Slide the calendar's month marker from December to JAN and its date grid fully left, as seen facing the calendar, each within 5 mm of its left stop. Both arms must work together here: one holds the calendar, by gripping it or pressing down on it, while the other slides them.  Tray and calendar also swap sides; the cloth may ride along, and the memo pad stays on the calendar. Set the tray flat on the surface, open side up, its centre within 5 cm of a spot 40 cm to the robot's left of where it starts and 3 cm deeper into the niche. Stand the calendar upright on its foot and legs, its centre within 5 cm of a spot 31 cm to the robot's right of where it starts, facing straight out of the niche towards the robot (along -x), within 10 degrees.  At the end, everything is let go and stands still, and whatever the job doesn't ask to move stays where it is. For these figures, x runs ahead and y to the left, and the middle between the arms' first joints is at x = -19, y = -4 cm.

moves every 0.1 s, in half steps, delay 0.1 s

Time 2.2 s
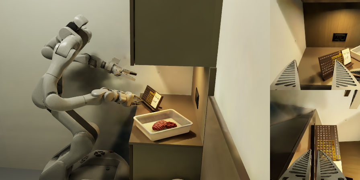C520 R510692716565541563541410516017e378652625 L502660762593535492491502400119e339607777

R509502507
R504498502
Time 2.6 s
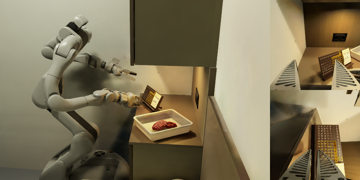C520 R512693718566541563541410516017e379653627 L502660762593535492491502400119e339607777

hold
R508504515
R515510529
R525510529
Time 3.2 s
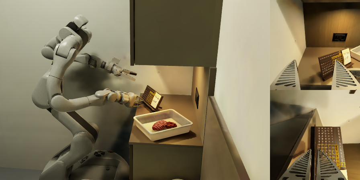C520 R514695723565541564540410516017e382655630 L502660762593535492491502400119e339607777

R529510509500502500491
R525508503
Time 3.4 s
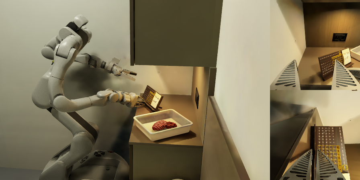C520 R517697725565541564541410516009e385656633 L502660762593535492491502400119e339607777

R521506504
R512504503500502498493
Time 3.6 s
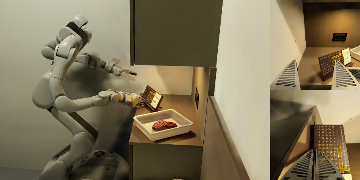C520 R519698726566541564541410516006e386657633 L502660762593535492491502400119e339607777

R506500501500502498493
hold
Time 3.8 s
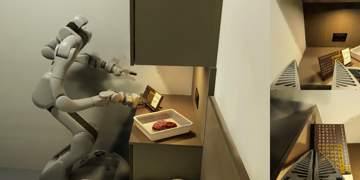C520 R520698726566541563540410516004e387657634 L502660762593535492491502400119e339607777

hold
hold
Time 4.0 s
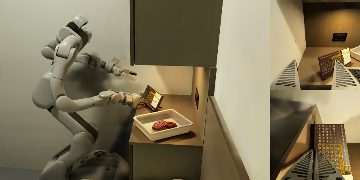C520 R520698726566540563540410516004e387657634 L502660762593535492491502400119e339607777

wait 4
R500476500 L500500500500500500460
R500452500 L500500500500500500460
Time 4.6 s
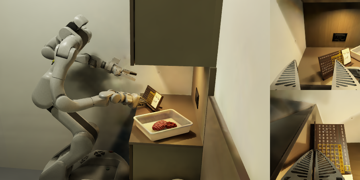C520 R520698726566540563540410516004e387657634 L502660762593535492491502400119e339607777

R501414492 L500500500500500500460
R500388486 L500500500500500500474
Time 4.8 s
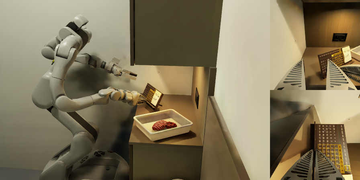C520 R520692726566541563540410516004e387657634 L502660762593535492491502400069e339607777

R497398452502506500496 L501502474502506500484e506502521
R495418416502512500496 L500506448504512500500e511508531
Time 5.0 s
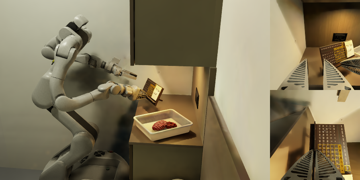C520 R521681723567540562540410516004e386657633 L502660761593535492491502400048e339607778

R487452395500514502496 L503510411508522497500
R482468389500514502496 L504512385508526497500
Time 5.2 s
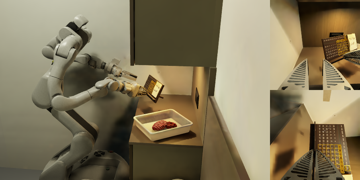C520 R521673713571540559540409513004e383655630 L502661754593536487485503401047e341608781

R482478385500514502496 L504510373510530497500
R482476387500514502496 L504514373510530497500
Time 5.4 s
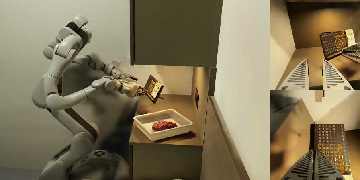C520 R521670704573540555541409511004e380653626 L502661745592535481478505403047e343611784

R480478388500514502496 L506514373510530497500
R480478389500514502496 L508514372510530497500
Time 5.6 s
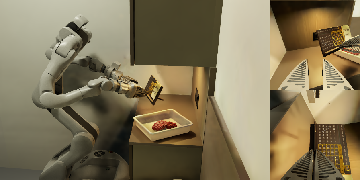C520 R520667691576540551541409509004e375650622 L502663732589535472468508406047e347617787

R480480391500514504496 L508512370510532495500
R481476393500512502496 L508510370510532495500
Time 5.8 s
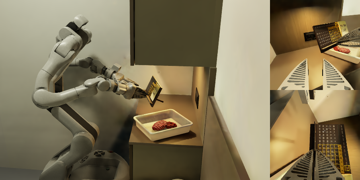C520 R519663675580540545542409506004e369645618 L502665715585536462456512411047e356626790

R483476393502512502496 L508510372512530495500
R483478393502514502496 L511510374512530495500
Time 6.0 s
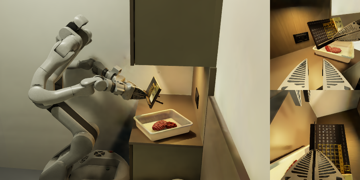C520 R518660663582540540542409504004e365642616 L502666701581536454446515417047e364635790

R484478391500514502496 L513512376510530495500
R484476389502514502496 L515510376510530495500
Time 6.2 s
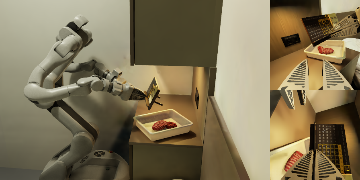C520 R517657651584540536542409501004e361640615 L502668687576537446437518424047e374643789

R486478391502514502496 L515508376512530495500
R487482395500514502496 L517506377511528493500
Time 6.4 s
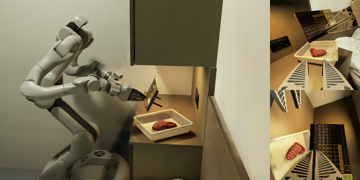C520 R516655642586540532542409500004e359638614 L502670677571538441431520430047e382648787

R490486423500510502496 L519506377509528493500e619544443
R492490449502506502496 L517508375510528495500
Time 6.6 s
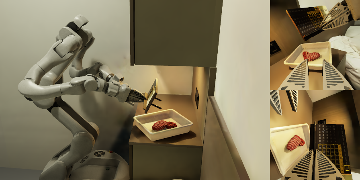C520 R515652628588540526542409497004e358636614 L502671661563540433423524441047e397655781

R495494476 L519510379508526495500
R497500494 L522512387508522495500
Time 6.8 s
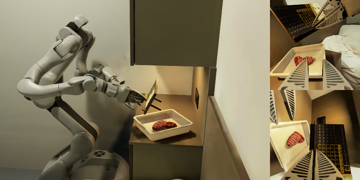C520 R515651624588540525542410496004e357636614 L502673648556541428417527450047e408658774

L521522399504514496500
L524530409502508498500
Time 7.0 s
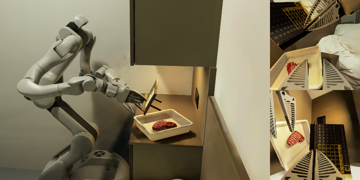C520 R515651623588540525543410496004e357636613 L503675639552542426415528456047e416659770

R498498504 L518528428
R498498502 L516520444
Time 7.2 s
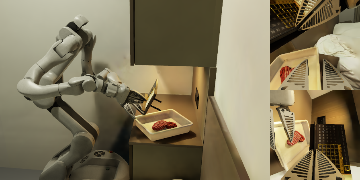C520 R515651623588540525543410496004e357636613 L506680629550543425414529459047e422659763

L507510469
L503500488
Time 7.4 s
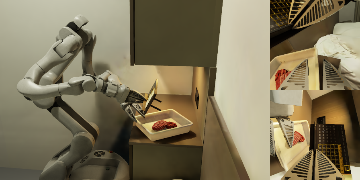C520 R514651623588540525543410495004e357636613 L507682624550543425413530459047e424659760

L502496496
L500498496
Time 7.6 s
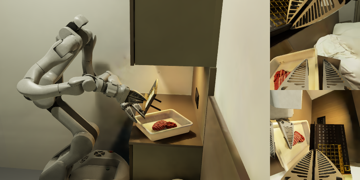C520 R514651623588540525543410495004e357636613 L507682624550543425413530459047e424659759

L500498498
hold
L501514508
L502530516
L504548520
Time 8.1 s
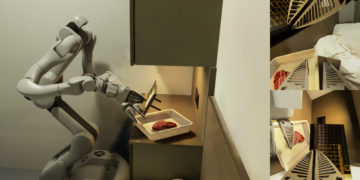C520 R514651623588540525543410495004e357636613 L508683624550542424414530459047e424659760

L506552517
L505546513
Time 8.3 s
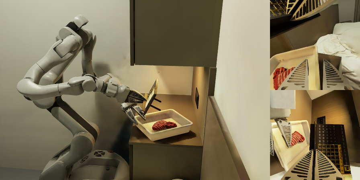C520 R514651623588540525543410495004e357636613 L508687626550542424414530459047e423659762

L505542510
L503526506500500500460
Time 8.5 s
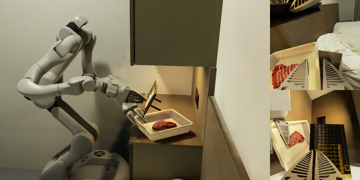C520 R514651623588540525543410495004e357636613 L509690627550542424414530459047e422659763

L500512504500500500460
L500504502500498500473
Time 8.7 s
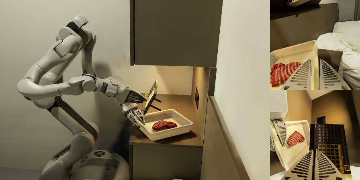C520 R514651623588540525543410495004e357636613 L509693627550542424414530460028e422659764

L500504502500498500484
L498504502502500500484
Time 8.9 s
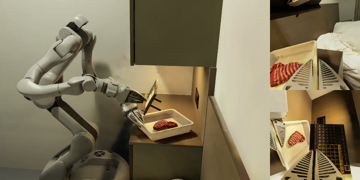C520 R514651623588540525543410495004e357636613 L510693627550542424414530459017e422659764

L498504502502500500484
L498504502
